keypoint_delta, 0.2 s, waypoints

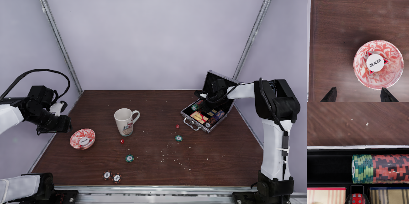R 298 610 673, -37 82 43, 75 0 66, 15. L -400 501 420, -1 91 41, 100 0 3, 57. Camera 652, 0 63 77, 100 0 0

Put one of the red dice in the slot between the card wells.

R499503501511498512489498493 L500500500496500500504500500
